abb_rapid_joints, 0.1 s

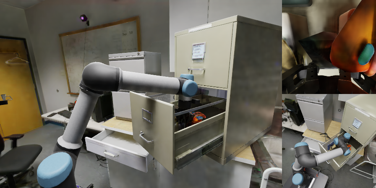R joints -221 -62 74 -96 -91 -13, 577 -338 211, -9 4 -99, -47 -88 0, 34. Camera -202 -540 591, 82 52 -22, 52 -85 -5
MoveAbsJ [-221.3,-62.4,73.9,-95.9,-91.5,-13.1], vmax, fine, tool0;
g_MoveTo 34.4;

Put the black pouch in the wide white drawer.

MoveAbsJ [-221.6,-64.8,75.1,-94.5,-91.5,-13.5], vmax, fine, tool0;
g_MoveTo 0.3;
